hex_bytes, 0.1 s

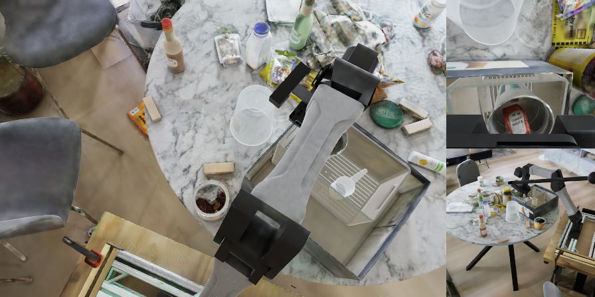R 234 611 250, 10 98 19, 66 -21 72, 27. Camera 749, 0 94 35, 100 0 0

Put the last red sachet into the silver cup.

80180181B800800800AF3
